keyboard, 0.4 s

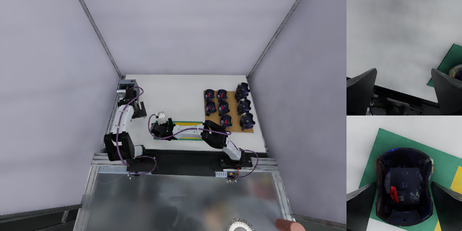R -102 934 394, -21 68 70, 95 -2 30, 86. L -276 844 439, -16 93 33, 95 6 30, 86. Camera 966, -3 88 47, 100 3 0

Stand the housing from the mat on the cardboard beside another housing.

R> x23
